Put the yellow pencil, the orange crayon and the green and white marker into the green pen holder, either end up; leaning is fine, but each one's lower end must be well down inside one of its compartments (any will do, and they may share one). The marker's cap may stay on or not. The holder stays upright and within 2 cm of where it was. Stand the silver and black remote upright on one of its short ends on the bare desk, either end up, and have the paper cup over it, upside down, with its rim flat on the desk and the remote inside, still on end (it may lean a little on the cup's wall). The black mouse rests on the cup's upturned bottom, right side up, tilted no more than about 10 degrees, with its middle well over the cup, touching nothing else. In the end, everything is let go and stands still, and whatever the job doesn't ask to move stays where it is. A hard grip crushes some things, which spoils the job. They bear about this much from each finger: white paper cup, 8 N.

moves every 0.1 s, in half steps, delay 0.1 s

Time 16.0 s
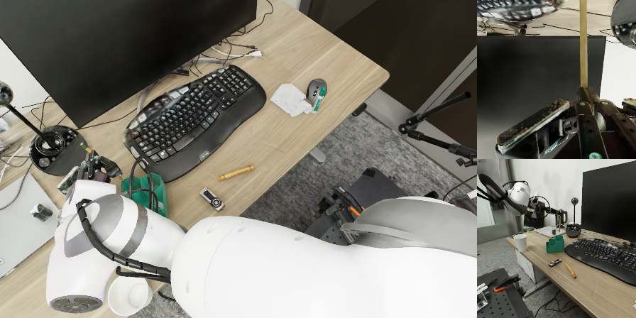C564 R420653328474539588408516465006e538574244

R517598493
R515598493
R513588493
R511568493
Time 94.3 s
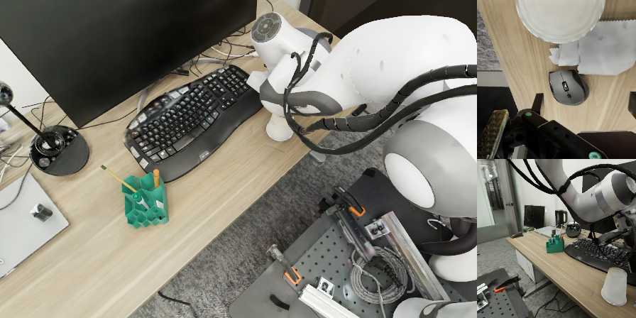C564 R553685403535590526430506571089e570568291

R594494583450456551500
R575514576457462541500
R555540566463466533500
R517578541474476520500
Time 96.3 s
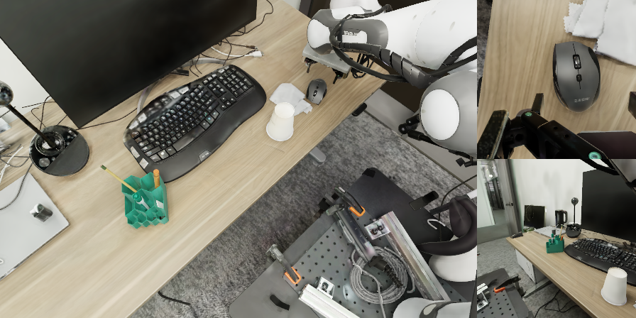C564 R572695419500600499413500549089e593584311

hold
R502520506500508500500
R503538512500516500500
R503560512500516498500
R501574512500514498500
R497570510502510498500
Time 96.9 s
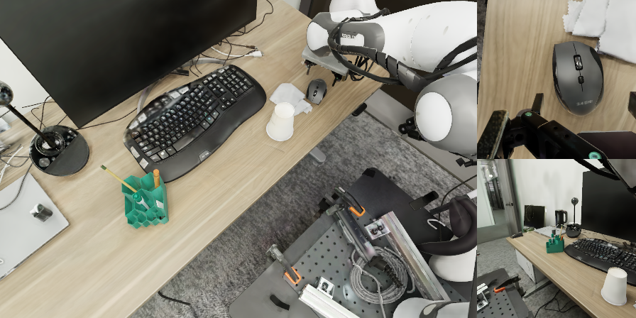C564 R572700420500600498415501553089e593587312

R497558510504508500500
R497544510506506500500
R499534510506506500500
R499520510506506500500
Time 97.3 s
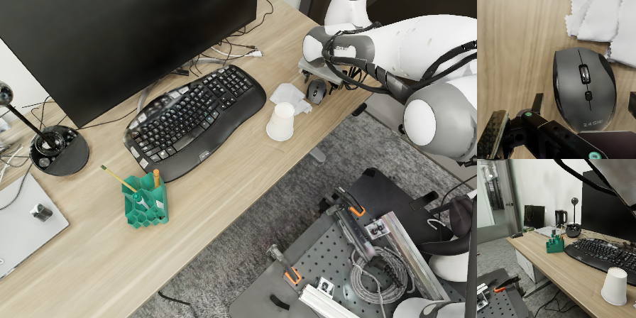C564 R572709419500600497416502553089e592592313

R499510512506506500500
R499504512506506500500
R497502512506506500500
R497502512506506500460
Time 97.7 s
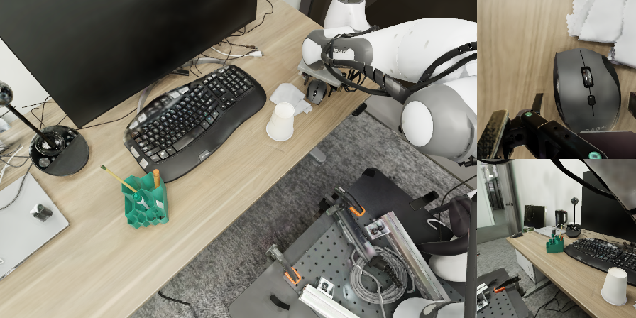C564 R572711419500600497416502553089e592594314

R497502510506506500460
R499502508504506500460
R500502504502504500460
R500502500500502500460
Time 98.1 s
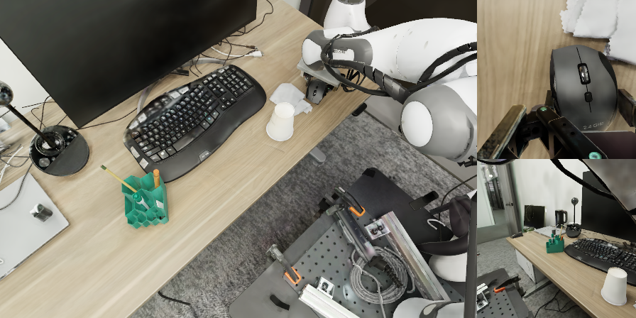C564 R572711420500600499417500555068e592594314

R500502500500500500460
R500502500500500500460
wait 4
R500470498
R500438498
R489402485500496500490
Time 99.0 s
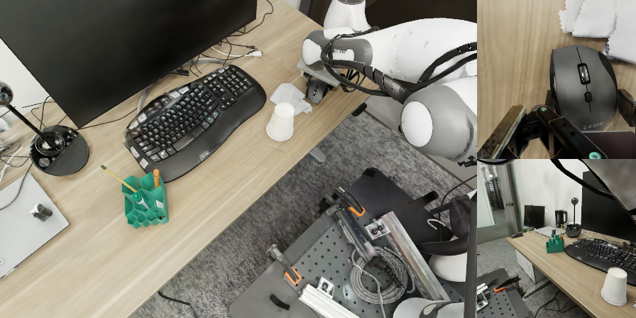C564 R572710420500600499417500556068e592593314

R480368472500492500490
R462346443498488498490
R450338410494482498490
R437352379492478497490
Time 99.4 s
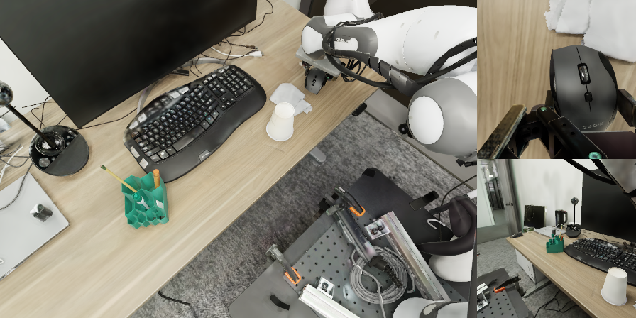C564 R567697422499600503416497554068e591586311

R428370356490476495490
R421402338490476495490
R420426330492476495490
R420448328492476495490
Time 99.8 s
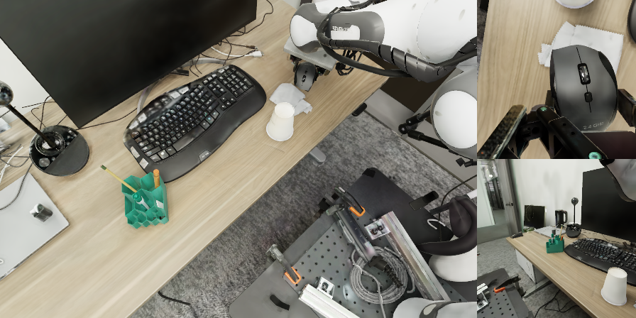C564 R553682409499600502411498546068e588570302

R420462334496478496490
R438480357498482498490
R454496380500486498490
R484496417500492498490
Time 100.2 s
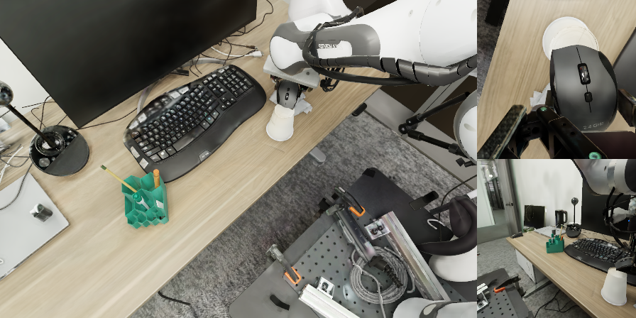C564 R538679390499600499407499537068e584561293

R506490446500494496490
R518482467
R520476477
R518474479
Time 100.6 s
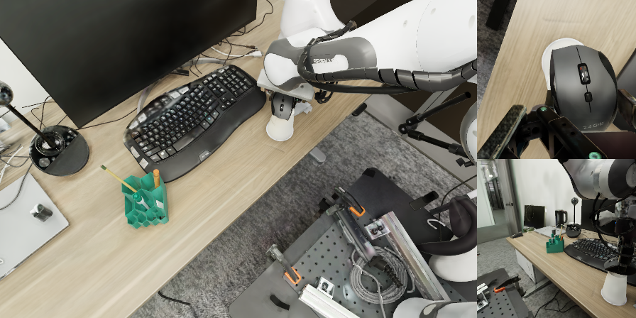C564 R535681384499600499406500535068e584559291

R518474479
R516476479
R511482483
R507490486
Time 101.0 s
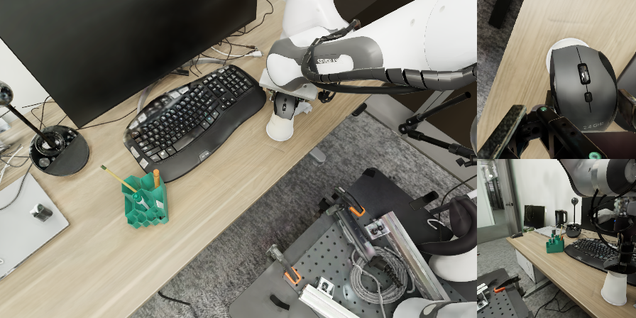C564 R537679383500600499406501534068e584557289

R501500492
R498504498
R496506504
R495506508
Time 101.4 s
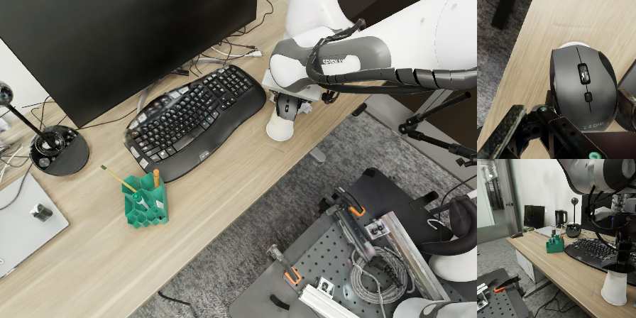C564 R538678381501600499406501534068e586555287

R495504508
R495504508
R495504508
R495504508
R495506508
R495504508
R495504508
R498502506
R498500504
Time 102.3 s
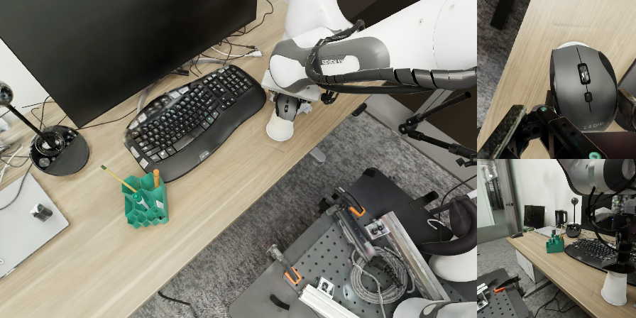C564 R538678381500600499406501534068e585555288

hold
hold
hold
hold
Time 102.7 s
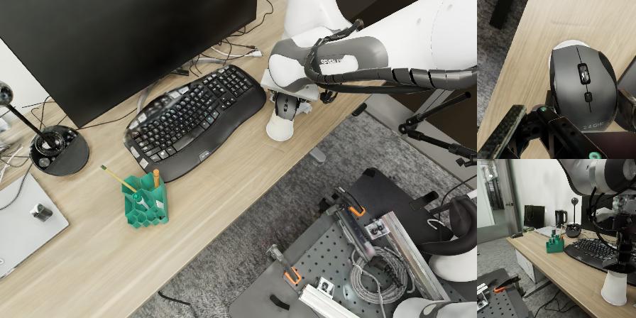C564 R537678382500600499406500534068e585556288

hold
R502506498
R502512498
R500514498
R500516498
R500516500
R500516502
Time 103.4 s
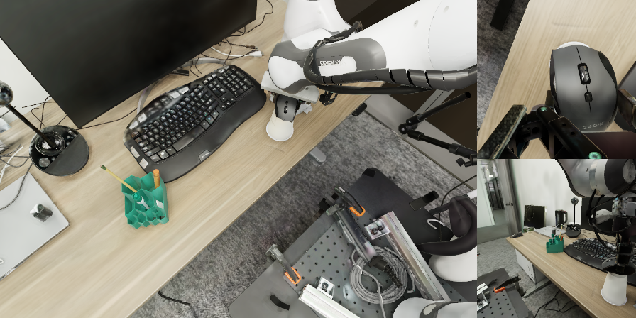C564 R538680381501600499406501534068e585556289

R500516504
R500518504
R500518504
R500518504
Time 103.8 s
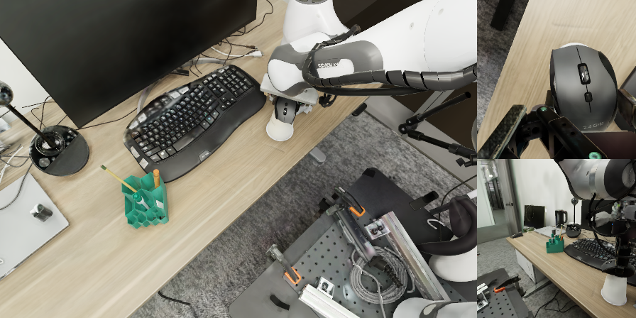C564 R538682381501600498406501534068e585557289

R500518504
R500518504
R500518502
R500524502
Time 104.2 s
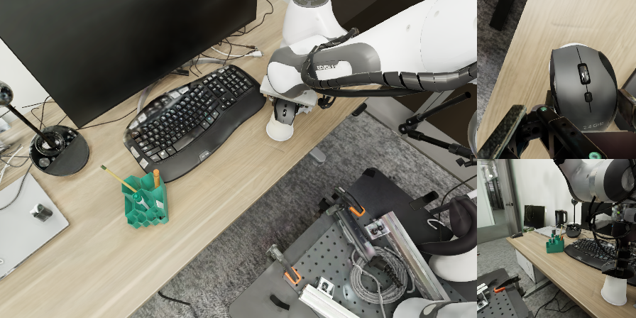C564 R537683381501600498406501534068e584558290

R500528502
R500500500
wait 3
R500500500500500500521
R500500500500500500521
R500500500500500500521
R500500500500500500513
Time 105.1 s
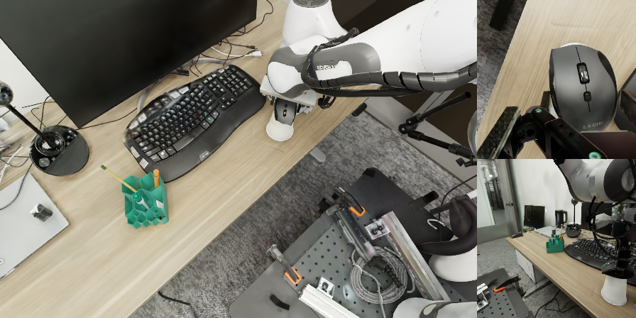C564 R537683381501600499406501534080e584558290

R500468498
R500438498
R502408496
R505386490
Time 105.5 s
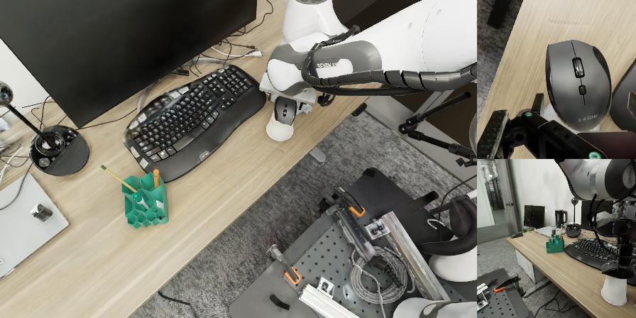C564 R537680383500600500406500534089e585557289

R507374484
R505372480
R506408478
R504446478
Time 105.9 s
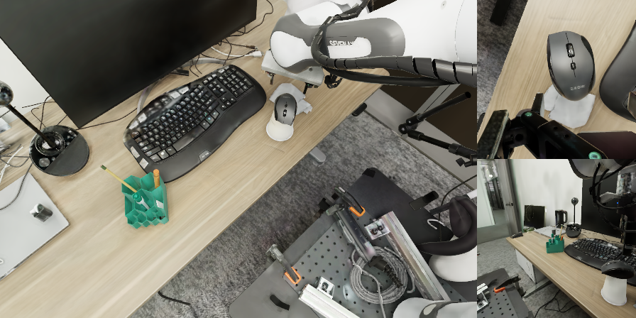C564 R537664384500600501406500534089e587552284

R504480478
R501498480
R501502480
R501502482
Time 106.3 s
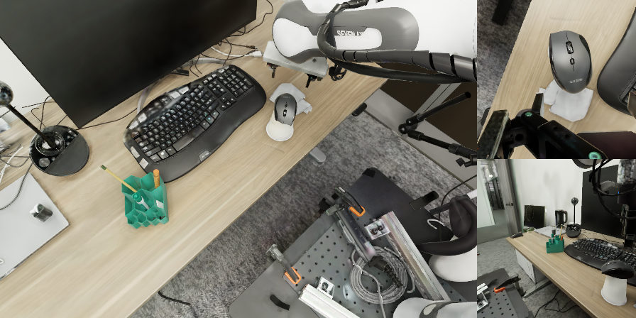C564 R537659383500600501406500534089e588550282

R499500484
R499500490
R498498494
R500498496
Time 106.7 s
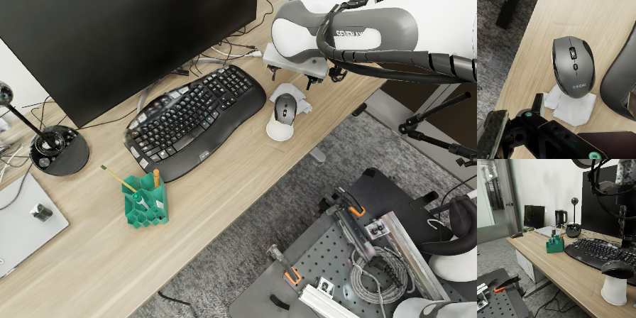C564 R537659382501600499406501534089e588550282

hold
hold
hold
hold
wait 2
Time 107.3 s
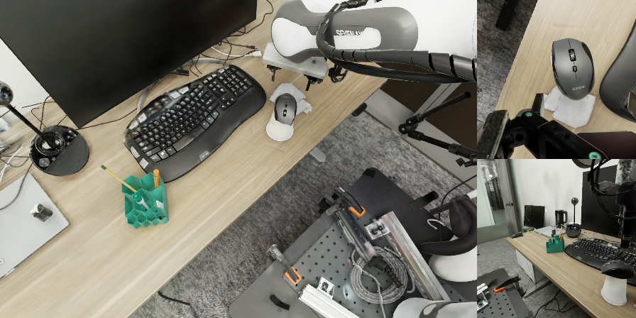C564 R537659381501600498406501534089e588550282

hold
hold
hold
hold
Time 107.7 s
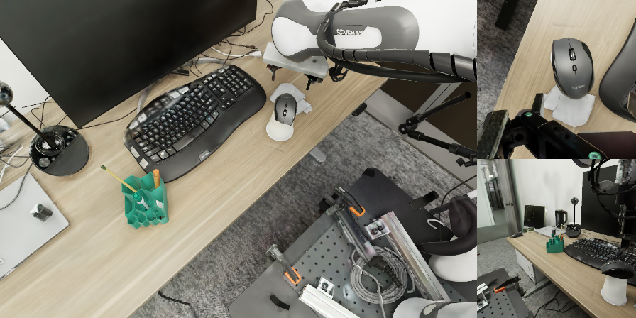C564 R537659381500600499406501534089e588550282

hold
hold
hold
hold
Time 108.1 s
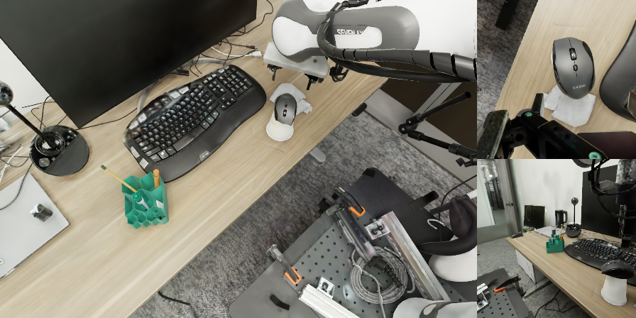C564 R537659381501600498406501534089e588550282

hold
hold
hold
hold
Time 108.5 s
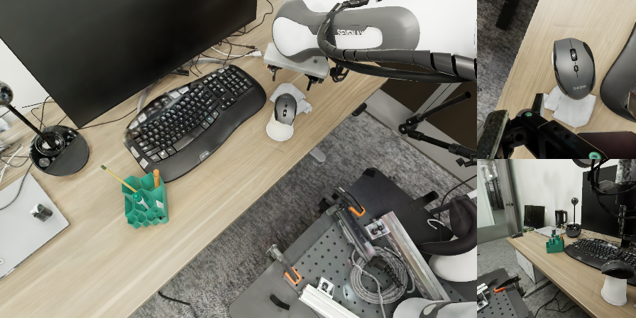C564 R538659381501600498406501534089e588550282

hold
hold
hold
hold
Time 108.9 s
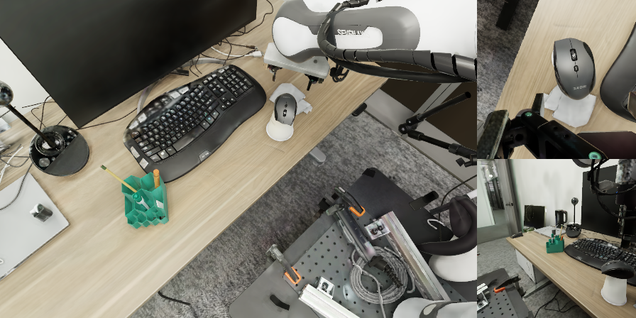C564 R538659381501600498406501534089e588550282

done
